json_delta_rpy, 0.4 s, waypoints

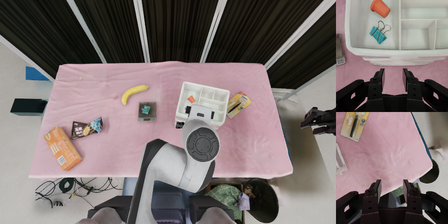R 364 -513 350, 0 0 -100, -47 -88 -1, 35. L 406 -133 217, 38 -9 -92, -23 -97 0, 30. Camera 229 -31 839, 36 0 -93, 0 -100 0

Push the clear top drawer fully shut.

{"right": {"position": {"x": -0.1, "y": 0.0, "z": 0.0}, "grip": 0.42}, "left": {"position": {"x": -40.8, "y": 58.7, "z": 53.1}, "rotation": {"roll": 1.2, "pitch": 5.6, "yaw": 0.2}, "grip": 0.59}}
